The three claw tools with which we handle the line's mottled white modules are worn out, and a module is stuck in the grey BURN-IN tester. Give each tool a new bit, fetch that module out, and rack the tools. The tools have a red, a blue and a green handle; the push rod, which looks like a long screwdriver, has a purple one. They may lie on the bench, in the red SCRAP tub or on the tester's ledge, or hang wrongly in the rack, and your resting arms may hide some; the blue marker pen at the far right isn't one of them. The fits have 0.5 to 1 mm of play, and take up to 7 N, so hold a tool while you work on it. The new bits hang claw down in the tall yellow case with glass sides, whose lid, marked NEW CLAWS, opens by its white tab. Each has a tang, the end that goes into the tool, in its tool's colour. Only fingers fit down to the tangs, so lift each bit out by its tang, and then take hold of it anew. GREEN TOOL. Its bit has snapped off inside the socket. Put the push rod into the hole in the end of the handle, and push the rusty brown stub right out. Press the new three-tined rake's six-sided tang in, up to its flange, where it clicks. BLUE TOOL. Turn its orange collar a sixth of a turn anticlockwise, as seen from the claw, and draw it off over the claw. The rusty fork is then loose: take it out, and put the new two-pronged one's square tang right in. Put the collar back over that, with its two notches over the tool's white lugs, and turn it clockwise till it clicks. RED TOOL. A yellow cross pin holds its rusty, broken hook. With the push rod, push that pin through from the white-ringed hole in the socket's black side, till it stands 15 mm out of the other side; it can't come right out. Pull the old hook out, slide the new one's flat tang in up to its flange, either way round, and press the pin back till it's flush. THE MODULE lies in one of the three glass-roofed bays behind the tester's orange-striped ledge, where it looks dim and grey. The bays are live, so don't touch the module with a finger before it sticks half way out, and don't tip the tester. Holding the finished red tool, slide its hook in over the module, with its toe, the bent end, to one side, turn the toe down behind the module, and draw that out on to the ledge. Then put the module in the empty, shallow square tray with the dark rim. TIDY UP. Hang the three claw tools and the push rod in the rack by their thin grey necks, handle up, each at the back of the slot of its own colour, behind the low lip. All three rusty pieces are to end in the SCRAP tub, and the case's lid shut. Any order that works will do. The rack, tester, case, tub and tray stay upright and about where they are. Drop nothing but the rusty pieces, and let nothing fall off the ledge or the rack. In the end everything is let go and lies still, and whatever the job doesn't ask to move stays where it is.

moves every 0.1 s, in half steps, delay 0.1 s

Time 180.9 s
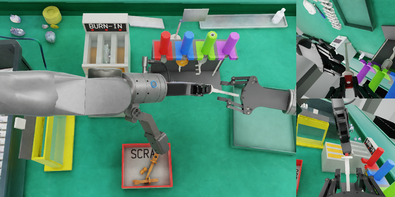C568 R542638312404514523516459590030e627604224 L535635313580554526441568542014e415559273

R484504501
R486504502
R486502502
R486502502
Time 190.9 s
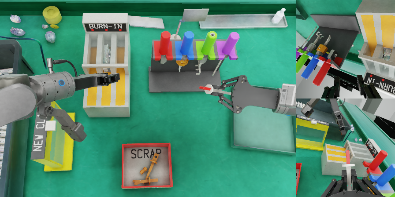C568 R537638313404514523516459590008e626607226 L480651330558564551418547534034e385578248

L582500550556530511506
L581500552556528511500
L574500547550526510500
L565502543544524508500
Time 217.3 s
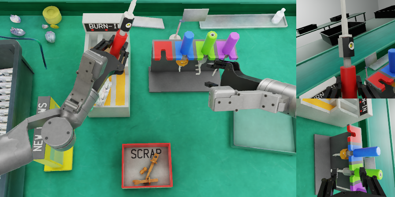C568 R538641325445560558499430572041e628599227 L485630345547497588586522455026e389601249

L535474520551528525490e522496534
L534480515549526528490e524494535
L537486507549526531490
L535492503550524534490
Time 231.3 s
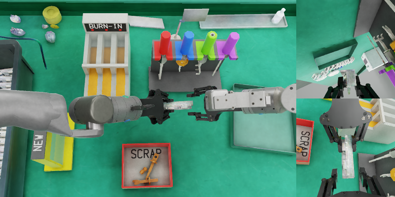C568 R529661312427566519494465594041e622611233 L518665313569567530494465593020e409575273

R488510503
R490510503
R490510503
R495506504
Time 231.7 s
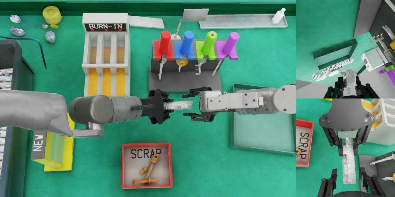C568 R526664312427566519494465594041e620613234 L518665313569567530494465593020e409575273

R495504504
R495506504
R494504501500500500460
R499502502500500500460
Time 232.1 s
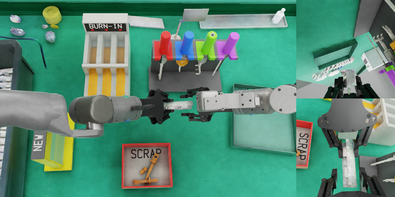C568 R525665313427566519494466594035e620614235 L518665313569567530494465593020e409575273

R500500503503500500472
R500500500501500498481
R500500500500500500481
R500500500500498500481
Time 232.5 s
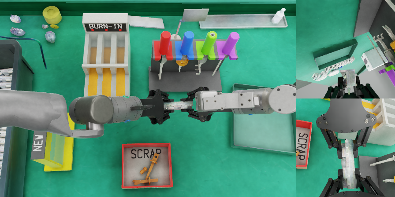C568 R525665313427566520494465594020e619614235 L518665313569566530494465593020e409575273

hold
hold
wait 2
L498500499500500500523
L498500499500500500523
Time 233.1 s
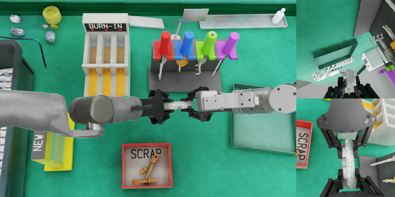C568 R525665313427566519493465593020e619614235 L518665313569566530494465593021e409575273

L500502500500500500519
L499502502500500500505
hold
hold
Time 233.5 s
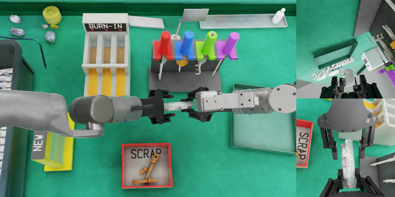C568 R525665313427566519493465594020e619614235 L518665313569566530494465593042e408575273

hold
L482484491
L465466484
L464454488
L472452491
L485460497
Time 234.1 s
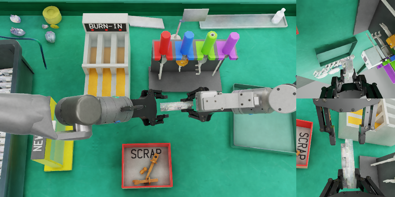C568 R525665313427566519493465594020e619614235 L512658310569566529494465594042e403571268

L494468501
L499482502e490502493
L500490503e492508494
hold
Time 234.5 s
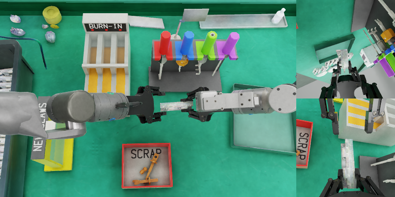C568 R525665313427566519493465594020e619614235 L511654311569566529494465593042e400569266

hold
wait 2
R516510499496506502490
R532520501490510503490
R568544498482520504490
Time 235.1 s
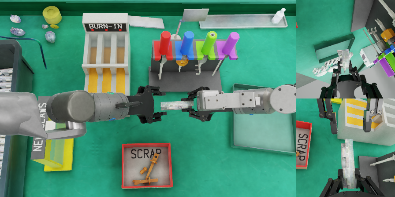C568 R527666313427565520497468595020e620613233 L511654310569566529494465593042e400570265

R591556498476528505490
R609564493475532504490
R609560491476532505490
R614560487479532502490
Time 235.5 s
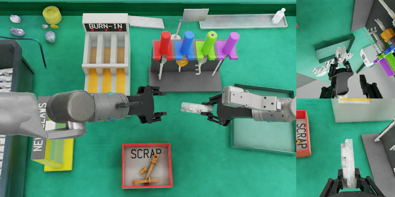C568 R543675313427564524516482597020e624610227 L511654310569566529494465593042e400570265

R614558487482532501490
R616552484483530500490
R617550482484530498490
R617548482487530498490
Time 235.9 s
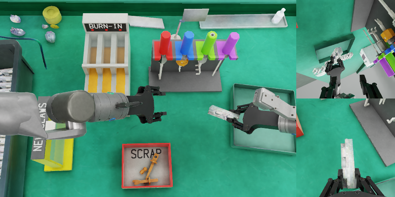C568 R566685312432566532538494592020e627605220 L511654310569566529494465593042e400570265

R617550479488530496490
R605560478491528496490
R595570478492524494490
R557562483492514497490
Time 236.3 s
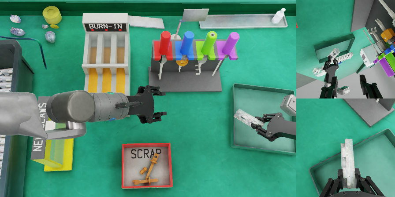C568 R588695309441569541556499583020e629602217 L511654310569566529494465593042e400570265

R520544490496506499490
R501536496
R501538498
R500524497
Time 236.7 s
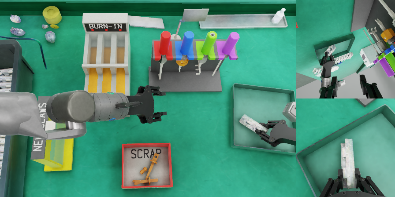C568 R593704308444571543560500580020e627607216 L511654310569566529494465593042e400570265

R500508497
R500502497500498500521
R500502497500498500521
R500502497500500500517
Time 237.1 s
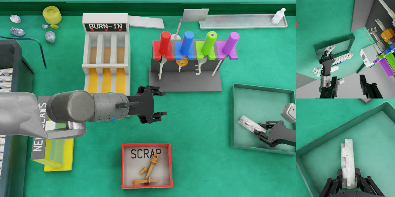C568 R593706308443570543560500580030e626609217 L511654310569566529494465593042e400570265

R499504494
R499504494
hold
hold
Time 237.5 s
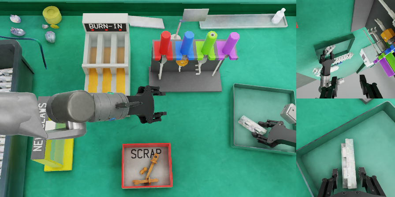C568 R593706308443570543560500580040e626608216 L511654310569566529494465593042e400570265

R509490492
R518478486
R529450481
R532428476
R527422480
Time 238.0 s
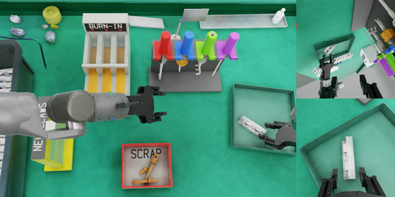C568 R597699305443570543560500580040e629601215 L511654310569566529494465593042e400570265

R516428485
R507450490
R505470494
R502486497
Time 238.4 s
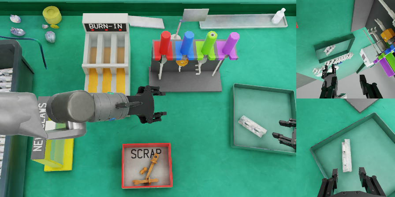C568 R600685302443570543560500580040e632585215 L511654310569566529494465593042e400570265

R503496500
hold
hold
hold
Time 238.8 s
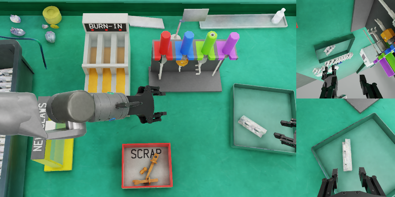C568 R600685302443571543560500580040e633583215 L511654310569566529494465593042e400570265

hold
hold
hold
hold
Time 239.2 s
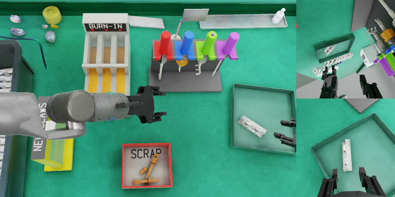C568 R600685302443570543560500580040e633583215 L511654310569566529494465593042e400570265

hold
hold
hold
hold
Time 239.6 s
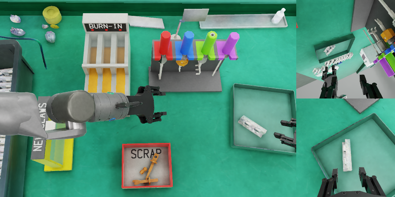C568 R600685302443570543560500580040e633583215 L511654310569566529494465593042e400570265

hold
hold
hold
hold
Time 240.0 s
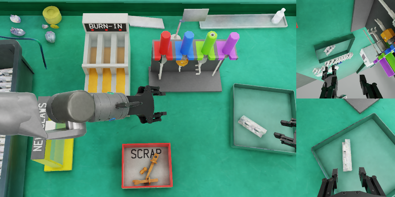C568 R600685302443570543560500580040e633583215 L511654310569566529494465593042e400570265

done
